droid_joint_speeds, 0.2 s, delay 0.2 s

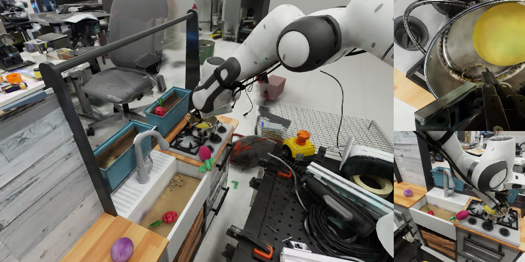R joints -24 72 -4 -70 3 161 11, 708 -351 68, 26 -15 -95, 60 80 4, 3. Camera 282 445 695, 39 -70 -60, -87 -49 0

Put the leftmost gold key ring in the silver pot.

[0.00, 0.00, 0.00, 0.00, 0.00, 0.00, 0.00, 1.00]
